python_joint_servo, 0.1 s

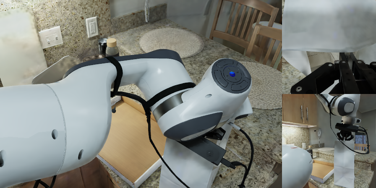R joints 7 -32 -17 -143 18 128 -33, 458 -16 315, 33 33 -88, -29 93 24, 9. Camera -9 -300 867, 52 58 -62, 74 -67 0
arm.servo_j([0.119, -0.553, -0.301, -2.501, 0.315, 2.243, -0.568])
arm.gripper.move(0.009)

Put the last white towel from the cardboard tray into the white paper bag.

arm.servo_j([0.129, -0.587, -0.315, -2.536, 0.347, 2.262, -0.589])
arm.gripper.move(0.035)
